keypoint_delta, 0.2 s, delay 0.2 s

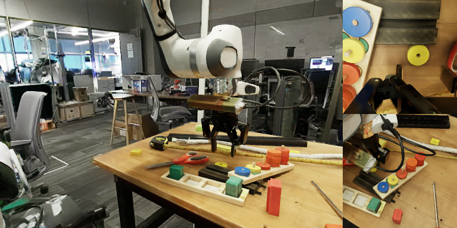R 146 250 597, 0 100 0, -76 0 65, 54. Camera 298, -1 22 98, 100 3 0

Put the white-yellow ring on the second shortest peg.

R496517495503499497496499503
